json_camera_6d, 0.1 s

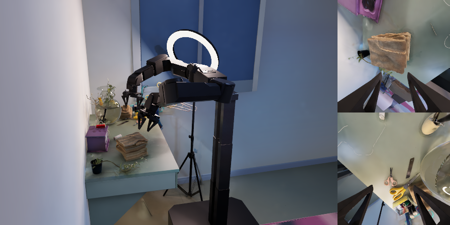R -245 -47 2069, -8 98 21, -89 -16 42, 93. L -133 86 1668, -37 93 9, 74 23 63, 57. Base. Camera 807, 0 -94 -34
{"right": {"position": [-0.245, -0.047, 2.069], "rotation": [-0.445, 0.149, -0.883, -0.892, -0.162, 0.422], "gripper": 0.093}, "left": {"position": [-0.133, 0.086, 1.668], "rotation": [-0.559, -0.299, 0.774, 0.744, 0.231, 0.627], "gripper": 0.057}, "base": [0.000, 0.000, 0.000]}

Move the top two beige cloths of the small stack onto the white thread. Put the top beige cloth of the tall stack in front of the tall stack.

{"right": {"position": [-0.240, -0.055, 2.095], "rotation": [-0.390, 0.163, -0.906, -0.919, -0.128, 0.372], "gripper": 0.094}, "left": {"position": [-0.137, 0.084, 1.671], "rotation": [-0.559, -0.300, 0.773, 0.742, 0.237, 0.628], "gripper": 0.058}, "base": [0.000, 0.000, 0.000]}
